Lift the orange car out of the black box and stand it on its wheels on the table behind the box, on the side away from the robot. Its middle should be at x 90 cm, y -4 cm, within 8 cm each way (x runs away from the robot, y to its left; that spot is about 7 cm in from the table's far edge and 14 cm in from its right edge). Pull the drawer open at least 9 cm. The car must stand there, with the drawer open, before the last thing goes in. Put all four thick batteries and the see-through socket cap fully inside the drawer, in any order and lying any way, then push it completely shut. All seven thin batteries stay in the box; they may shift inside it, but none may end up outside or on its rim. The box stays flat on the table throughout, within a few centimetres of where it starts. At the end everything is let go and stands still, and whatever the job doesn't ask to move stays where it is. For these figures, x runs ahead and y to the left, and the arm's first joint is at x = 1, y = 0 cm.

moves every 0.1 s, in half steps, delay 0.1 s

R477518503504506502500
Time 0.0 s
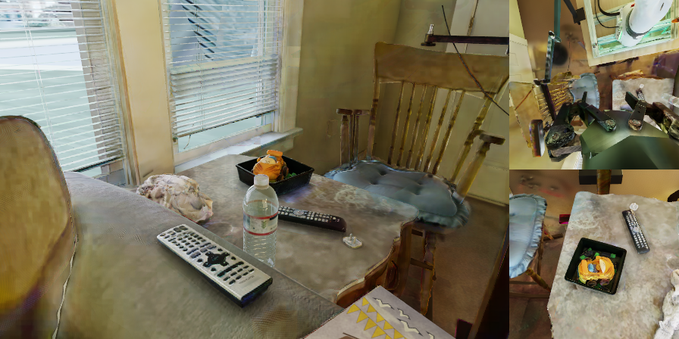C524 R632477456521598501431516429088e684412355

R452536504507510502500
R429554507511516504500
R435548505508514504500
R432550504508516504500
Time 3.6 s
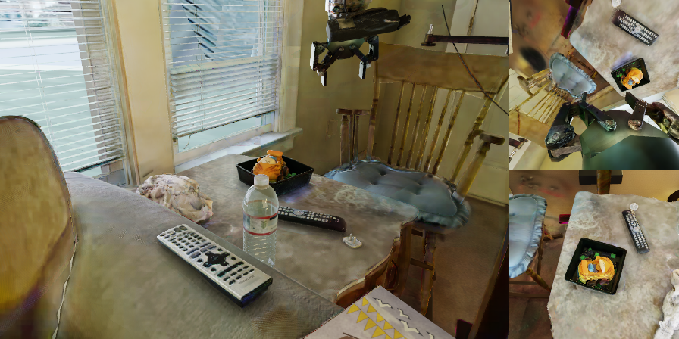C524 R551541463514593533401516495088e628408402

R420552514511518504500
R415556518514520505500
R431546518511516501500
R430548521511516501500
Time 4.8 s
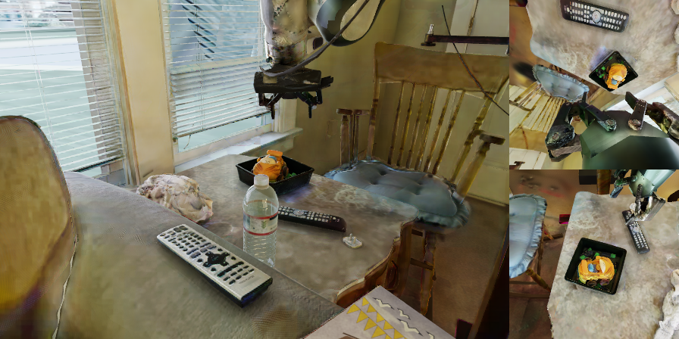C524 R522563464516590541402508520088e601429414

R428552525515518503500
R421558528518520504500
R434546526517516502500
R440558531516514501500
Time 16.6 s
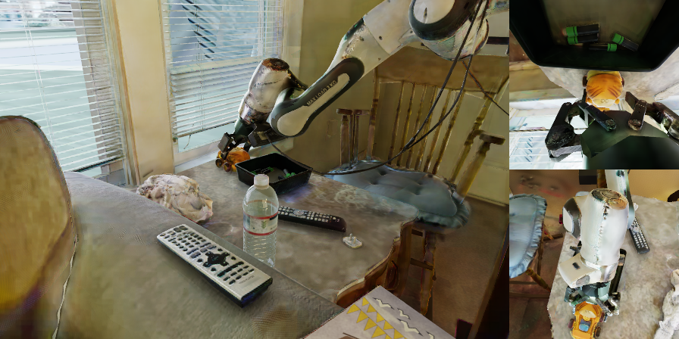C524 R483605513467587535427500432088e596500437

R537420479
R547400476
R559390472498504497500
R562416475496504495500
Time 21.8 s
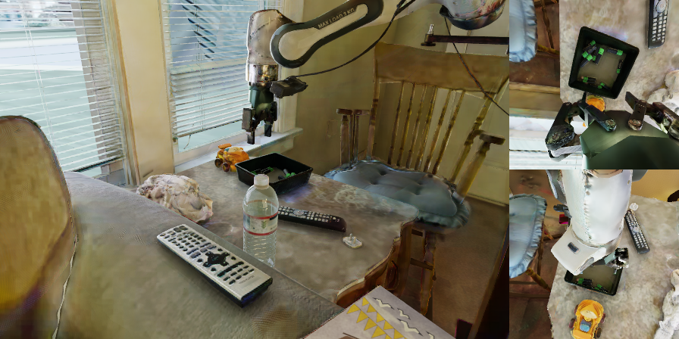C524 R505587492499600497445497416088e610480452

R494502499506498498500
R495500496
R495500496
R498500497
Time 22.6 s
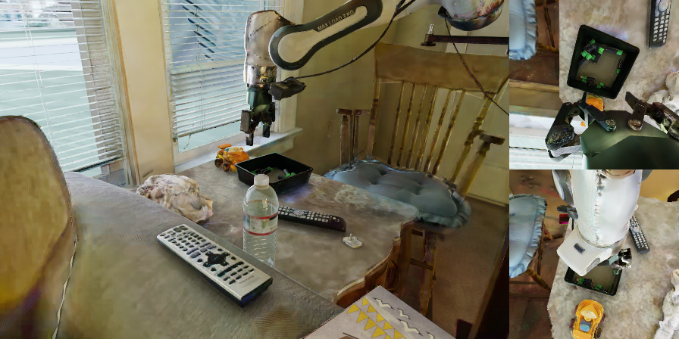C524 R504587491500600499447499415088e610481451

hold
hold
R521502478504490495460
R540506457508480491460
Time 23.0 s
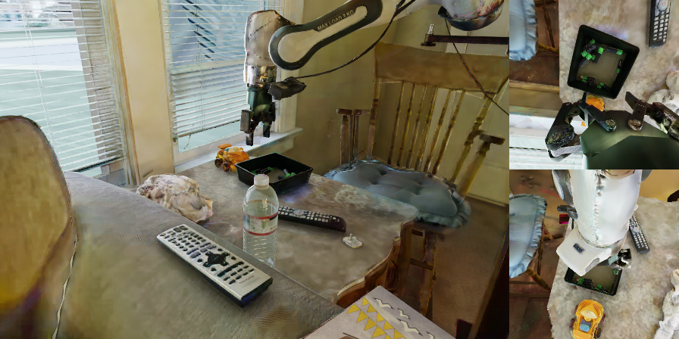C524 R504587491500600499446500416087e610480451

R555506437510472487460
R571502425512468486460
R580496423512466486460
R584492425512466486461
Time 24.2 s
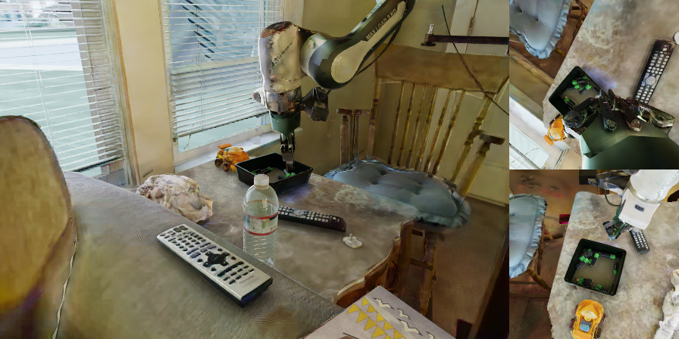C524 R527593460518596520493521403016e616463452

R581490425510466487500
R582490424513466487500
R582490424515464486500
R579490426515464486500
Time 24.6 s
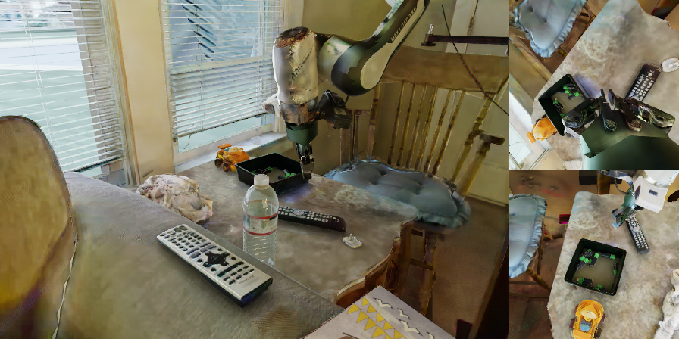C524 R537594450521594527511526404016e616458450

R578488424513464485500
R578488424513464485500
R575488427513466487500
R575488427513464487500
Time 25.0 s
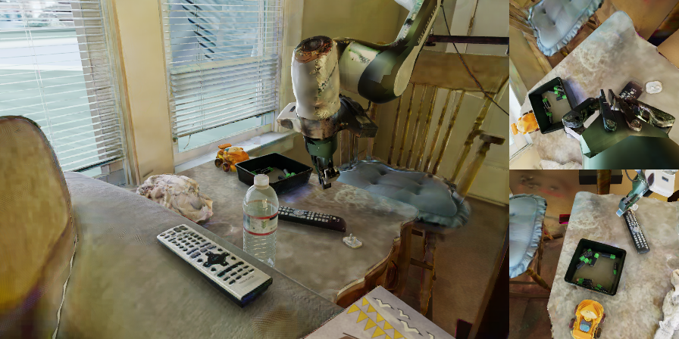C524 R546595438522591536529529409016e614454447

R575490424515464486500
R573490428513464487500
R574490425512464486500
R574490425512464486500
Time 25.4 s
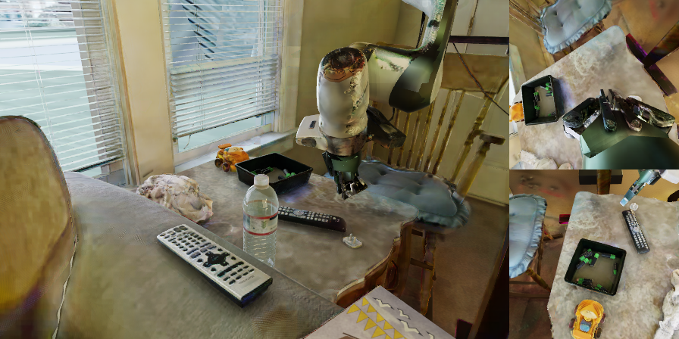C524 R555595428522587545546532417016e610451443

R571492428512466486500
R571492428513464487500
R571494425513464487500
R571494428510464487500
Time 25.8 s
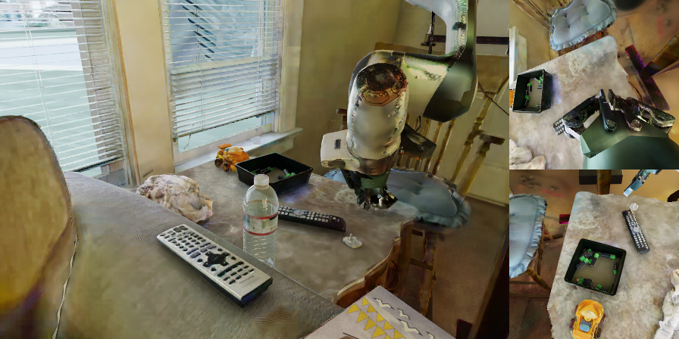C524 R563596418521582553559532426016e605450439

R571494425510464487500
R571496425510464487500
R569498429510466487500
R566514429509464485500
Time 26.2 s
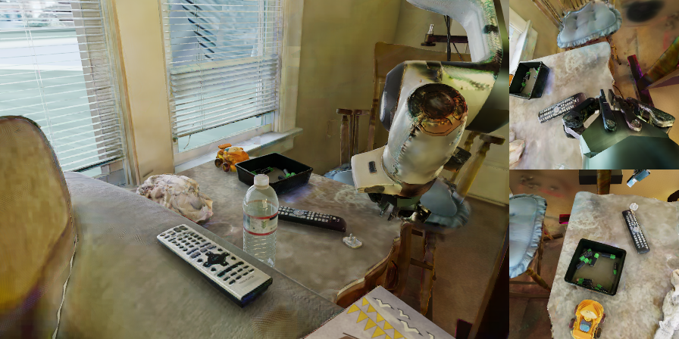C524 R573596406516577562575532441016e597451432

R564528425508462484500
R552530440505472486500
R540554451501484492500
R530574464498492494500
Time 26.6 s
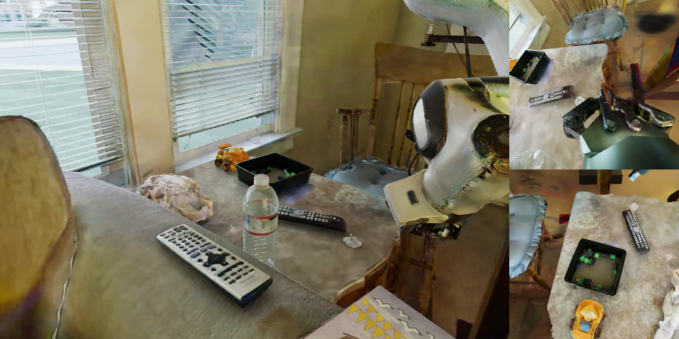C524 R579599398510572568584530456016e590455425

R522570476496498495500
R515576481496500495500
R510574480495502496500
R508570481495500496500
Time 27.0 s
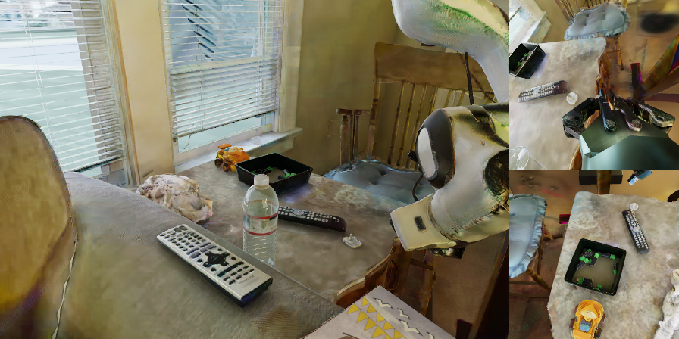C524 R580608398509572569585530457016e586463422

R508560478495500496500
R508550481495500496500
R507542482
R505536484
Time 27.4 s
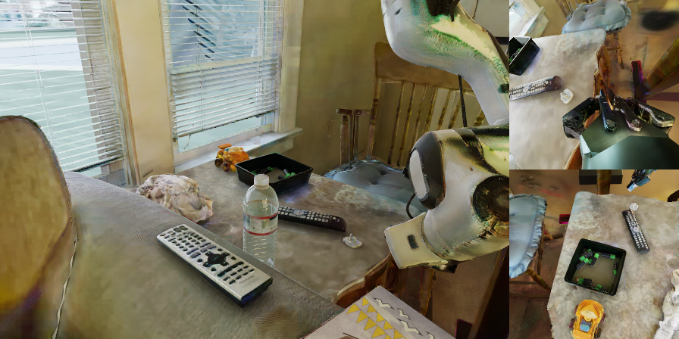C524 R579615398510572569585530457016e584469422

R505532484
R507530482495500496500
R507528482495500496500
R507528482495498496500
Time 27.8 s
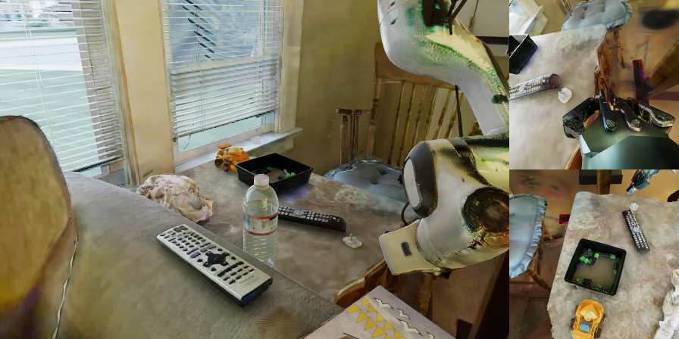C524 R578618399510571570585530457016e583472422

R509524483493498498500
R511520481492498496500
R514516479492498496500
R514512479492498496500
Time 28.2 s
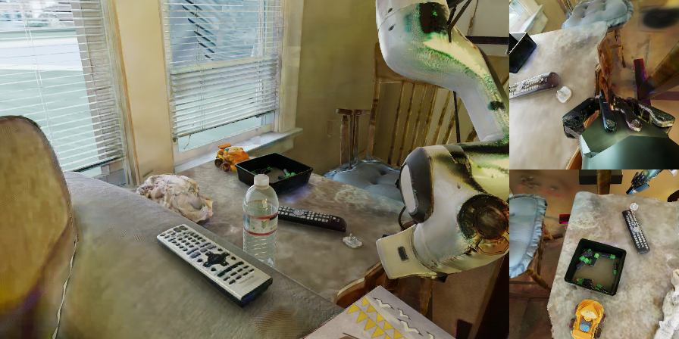C524 R577620399510571570585531457016e583474421

R514510479492498496500
R514510479492498496500
R513508480492498496500
R511506484495498496500
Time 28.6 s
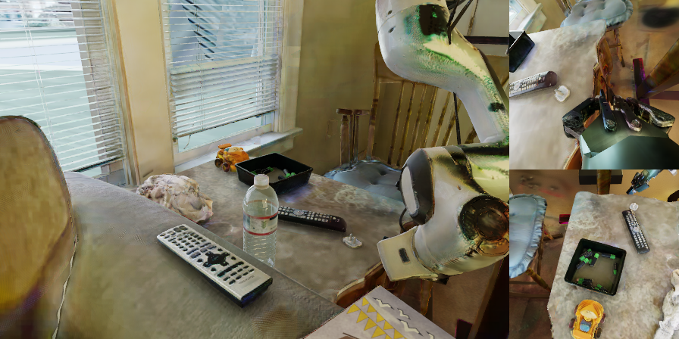C524 R578621398510572569585530456016e583475421

R505502491
R502498496
hold
R500496500
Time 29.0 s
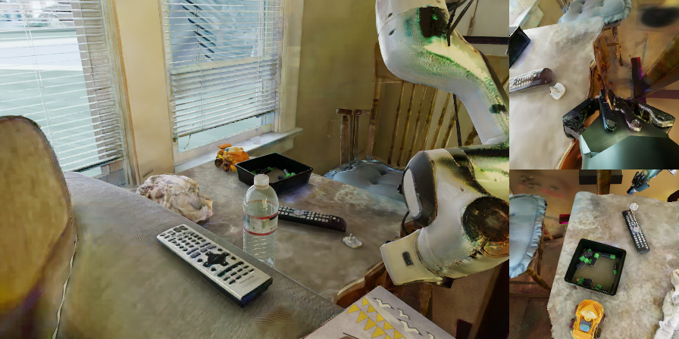C524 R579622396511573567586528456016e583475421

R501496502
R501496502
R500496503
R498496501
R498496501
R498496501
R498496501
R497510502
R494522502500502500500
R492534503
R490546503
R493554501
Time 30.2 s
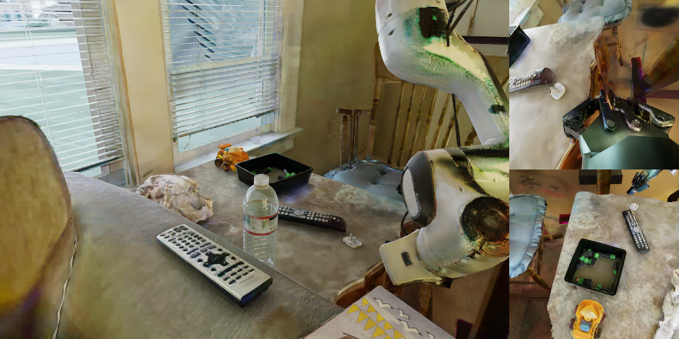C524 R578623397510573567585528456016e583476421

R495558496
R496556495
R498552494
R498546497
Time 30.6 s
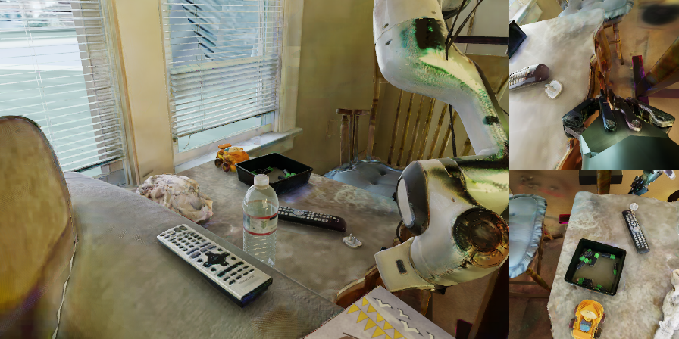C524 R578628397510573567585528456016e582480420

R498540497
R502532493499502498500
R505528491496502498500
R515524483486500498500
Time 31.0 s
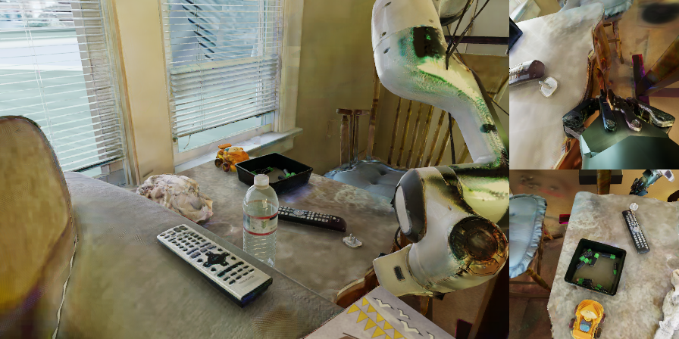C524 R578630396511573567585528456016e582481421

R523520477475500497500
R535516470461500495500
R551512461448500492500
R562510449441496490500
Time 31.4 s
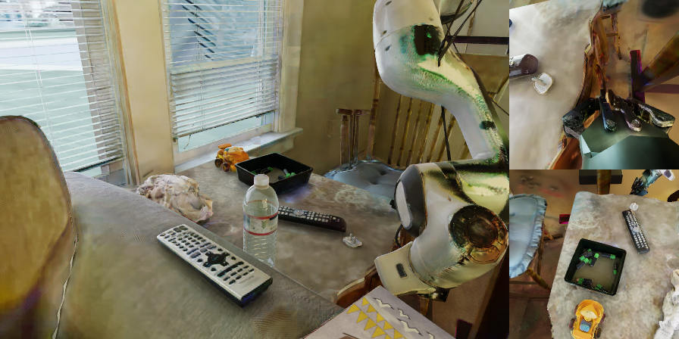C524 R579631394511581557586521454016e585480426

R569508442439494489500
R575504437440492488500
R575502437445490487500
R560502451460492491500
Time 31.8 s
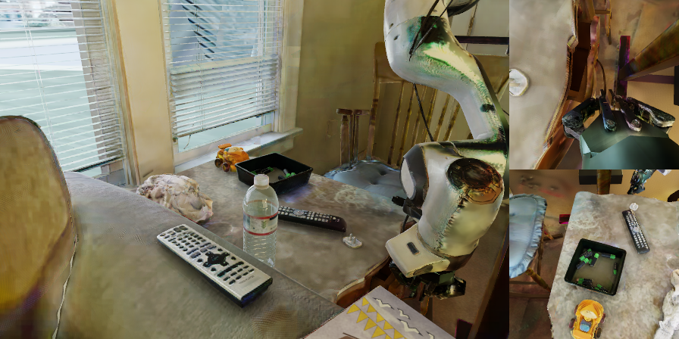C524 R587632386513594532589503454016e594477437

R554500456465492491500
R546500462468490492500
R543500464470490490500
R535500470475492494500
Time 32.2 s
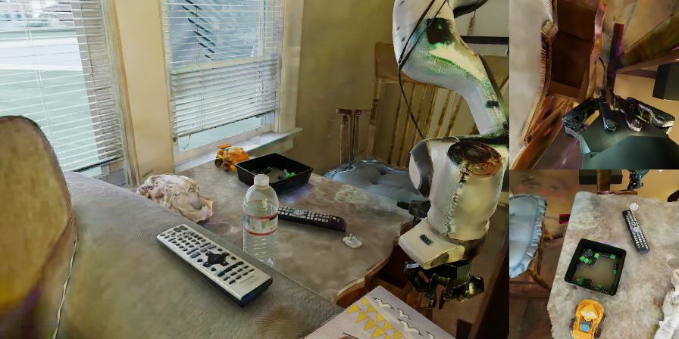C524 R592632382515597518591494458016e599477442

R530498474478494494500
R529498475479494493500
R529498475478492492500
R530498477478492492500
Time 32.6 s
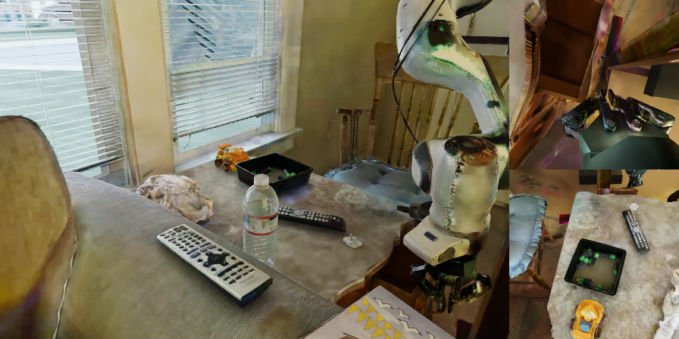C524 R595632379517598510592488463016e601477445

R532498476479494489500
R532498476479494489500
R527498479484498489500
R521500484489500493500
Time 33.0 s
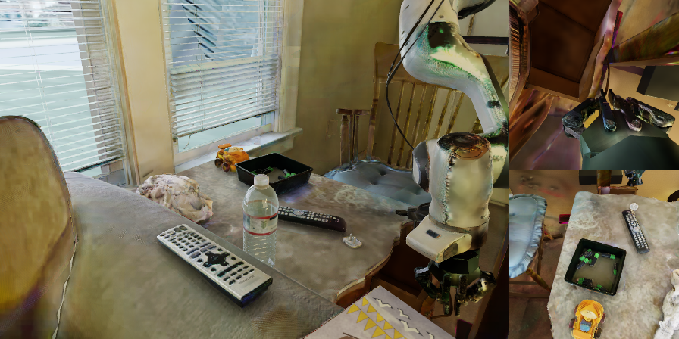C524 R597632377520598501593481470016e603477446

R517500487494502495500
R516500488494502495500
R516500488494502495500
R516500488494502495500
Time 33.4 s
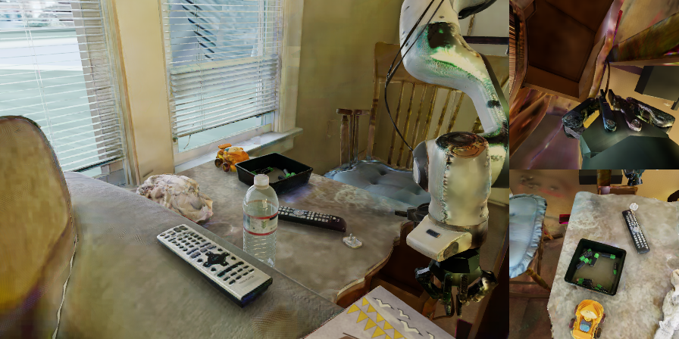C524 R598631377520598501593481470016e604477447

R514502489496502495500
R511502491
R509502493
R508502494
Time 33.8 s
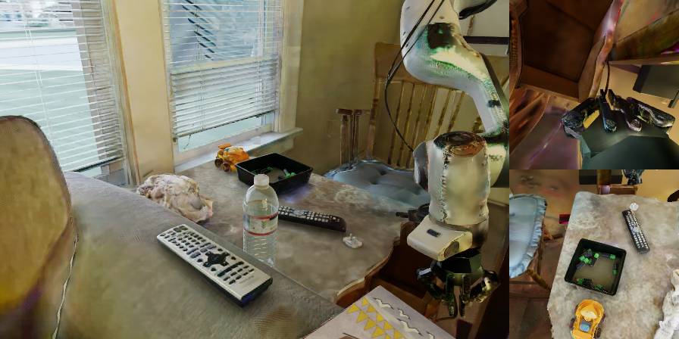C524 R599631376522598499593479470016e604477447

R505502496
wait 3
R498490501
R495476504
R491462507
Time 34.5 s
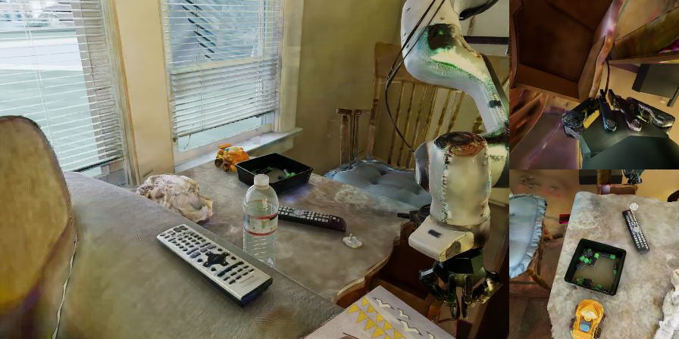C524 R599631376523597498593478470016e605477447

R486446511
R470424523
R453408541
R432402560506500505500
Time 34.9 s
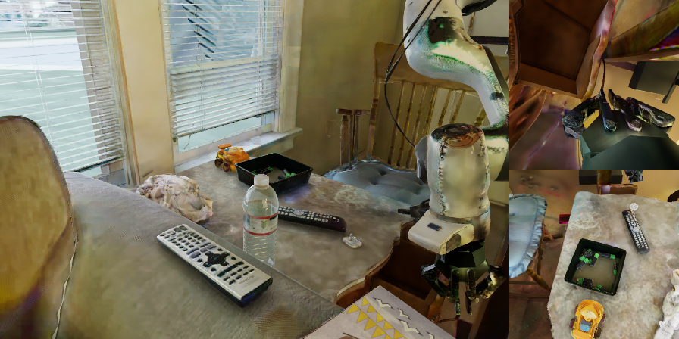C524 R599625374525597495592474469016e607472448

R423400570508502507500
R420406570511518507500
R419412565512532509500
R416420565513542507500
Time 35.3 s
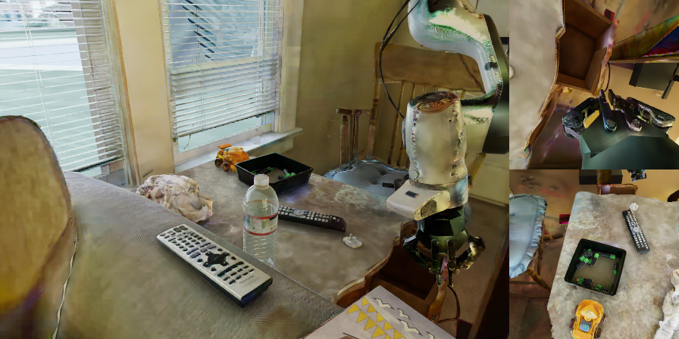C524 R590615381525597495590475464016e611462449

R413426564513548507500
R417436562513552507512
R422444560513554507512
R435458550515554506510
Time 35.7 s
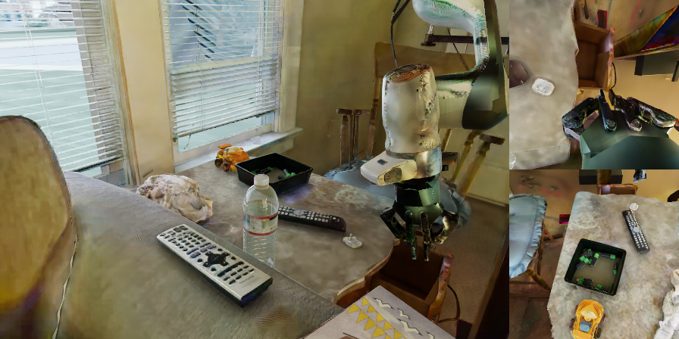C524 R581606388523597492579477443023e616454449

R448468540515554506500
R456476531515556506500
R458478527515556506500
R456478529515556506500
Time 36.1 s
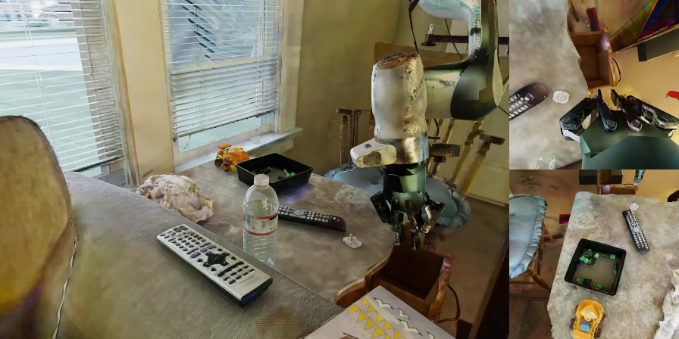C524 R576603392520597490558480421028e620450449

R456478531515556506500
R456476534515556506500
R457476536515556506500
R459476535515558506500
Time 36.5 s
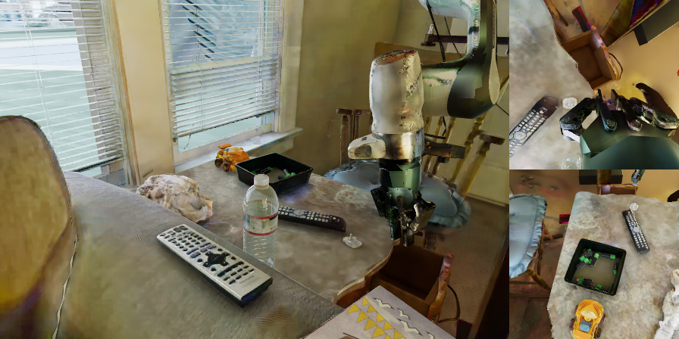C524 R573602394517598488534483408028e621450450

R459476535515558506500
R460476536515556506500
R460478536515556506500
R459478539516556505500
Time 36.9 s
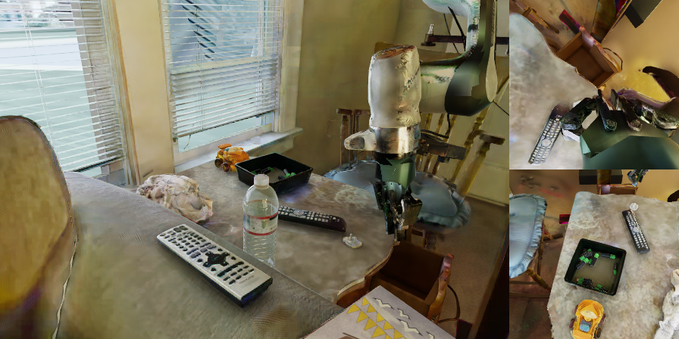C524 R571600396514598487507486401028e622448450

R459480539516556505500
R459480542518556507500
R459480542518556507500
R460480543518556507500
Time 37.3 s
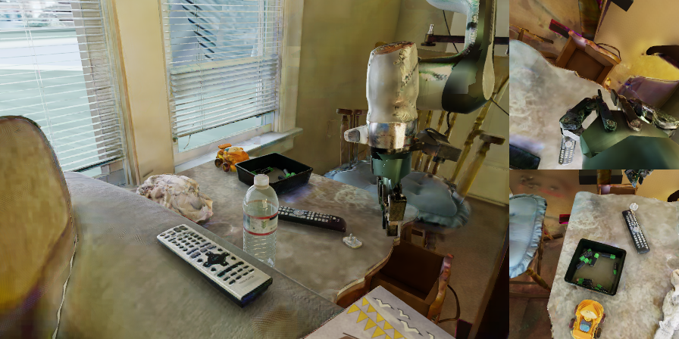C524 R568599399511599487479490403028e623447449

R460480543516554508500
R461482545516554508500
R463482544516554508500
R463482544518556507500
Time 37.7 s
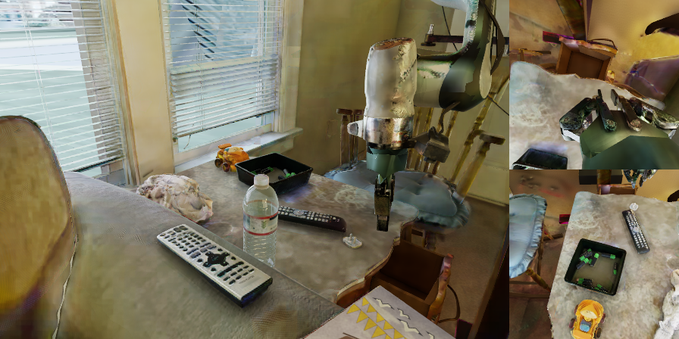C524 R566598402508599488453493412028e623445448

R463482544518556507500
R462482542518554507500
R461484541518554507500
R461486538516554508500
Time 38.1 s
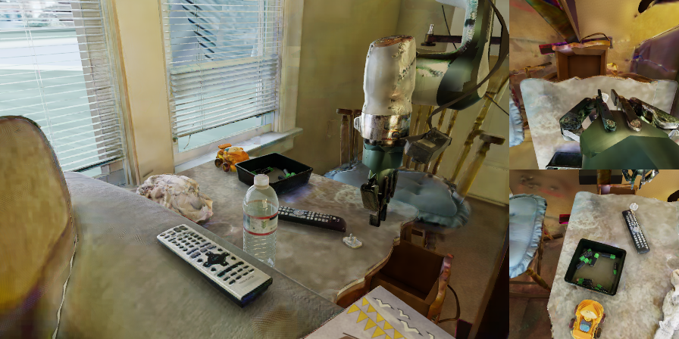C524 R564598404506599490433497426028e624444448

R463488537516554508500
R463490534518554507500
R463490534518554507500
R457498533518550507500
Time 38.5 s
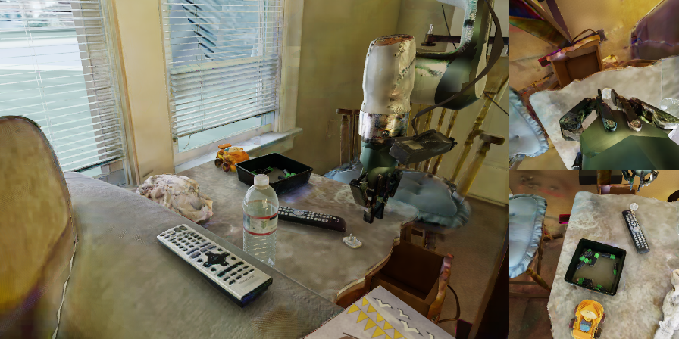C524 R563598407504600492415499448028e623444448

R453506534518546507500
R454518528515530506500
R455524520514516505500
R457528513511508504500
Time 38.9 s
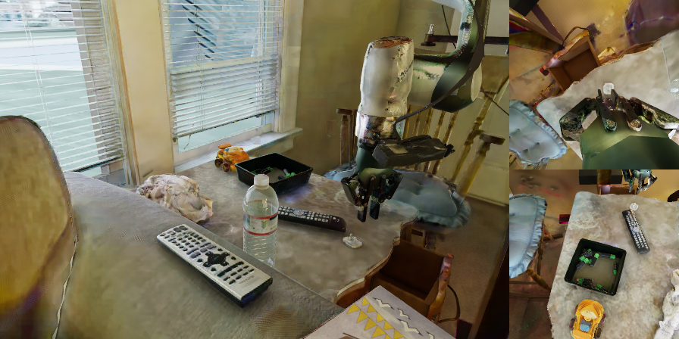C524 R560599409502600496406501467028e621445447

R459528509509504505500
R462528509509502505500
R466526511509502505500
R466524511508502504500
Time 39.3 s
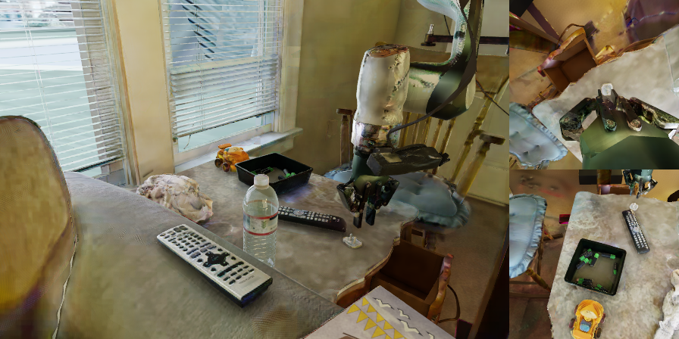C524 R559603409502600496405500468028e619448448

R466522511508502504500
R464518513509502505500
R467512513511502504500
R470506513511502504500
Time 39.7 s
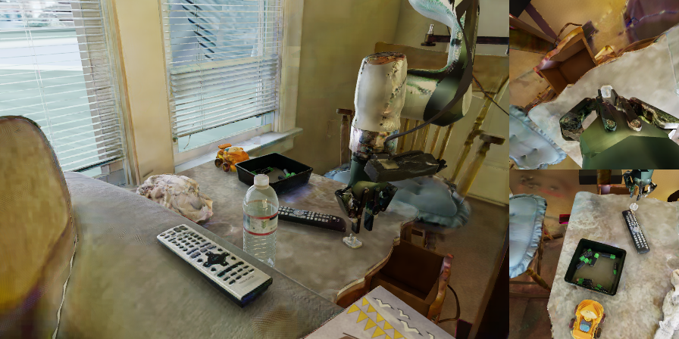C524 R558605408502600495405500468028e618451448

R471502515511500504500
R471502518511500504500
R472500519511500504500
R475500514510502503500
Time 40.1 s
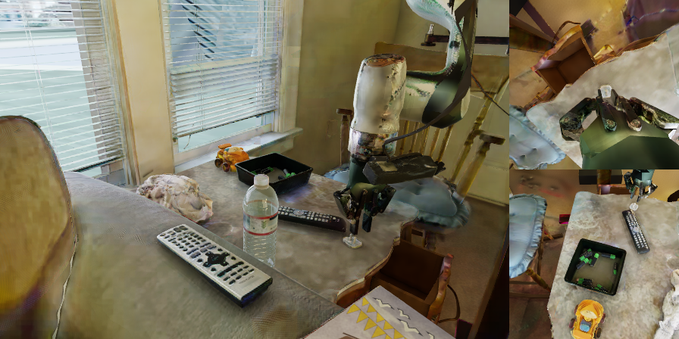C524 R557606409501600497405500468028e616451448

R483500508507502502500
R494498505
R501498504
R505498504
